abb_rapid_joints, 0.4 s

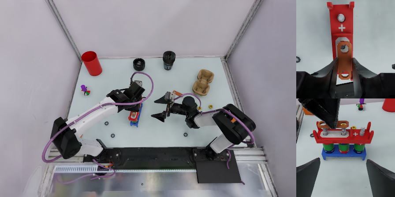R joints 36 90 23 64 -42 -2, 231 5 150, 20 98 -4, 98 -21 0, 87. L joints -46 78 64 -50 -16 -29, 231 118 166, 51 -12 -85, -21 -98 1, 25. Camera -183 30 969, 51 1 -86, 0 -100 -2
T_ROB_R: MoveAbsJ [36.1,89.9,23.2,63.7,-41.7,-1.5], vmax, fine, tool0;
T_ROB_R: g_MoveTo 87.1;
T_ROB_L: MoveAbsJ [-45.8,77.8,64.4,-49.8,-16.2,-29.3], vmax, fine, tool0;
T_ROB_L: g_MoveTo 24.6;

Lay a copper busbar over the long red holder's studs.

T_ROB_R: g_MoveTo 87.8;
T_ROB_L: MoveAbsJ [-45.8,77.5,62.8,-49.3,-16.6,-29.4], vmax, fine, tool0;
T_ROB_L: g_MoveTo 13.0;
